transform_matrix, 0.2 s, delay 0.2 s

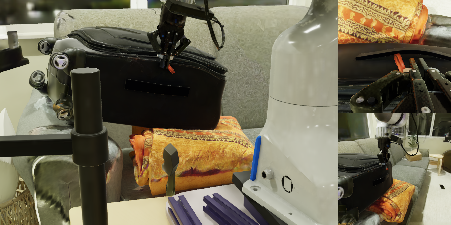R 655 49 360, -10 23 -97, -14 96 24, 8. Camera -523 345 607, 92 -24 -31, -26 -97 -1
matrix: -0.985 -0.144 -0.097 0.655 -0.163 0.960 0.229 0.049 0.060 0.242 -0.969 0.360; gripper: 0.008

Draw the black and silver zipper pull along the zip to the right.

matrix: -0.982 -0.152 -0.109 0.663 -0.174 0.955 0.238 0.000 0.068 0.253 -0.965 0.335; gripper: 0.000
